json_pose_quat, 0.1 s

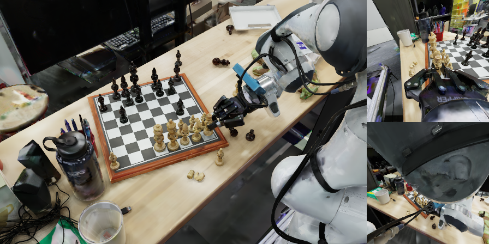R 399 -72 77, 33 87 -36, 90 -40 -16, 24. Camera -16 432 798, 49 -46 -74, -69 -73 0
{"arm": {"position": [0.399, -0.072, 0.077], "rotation": [0.359, -0.716, -0.412, -0.434], "gripper": 0.024}}

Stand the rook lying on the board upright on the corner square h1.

{"arm": {"position": [0.399, -0.071, 0.068], "rotation": [0.351, -0.711, -0.418, -0.443], "gripper": 0.000}}
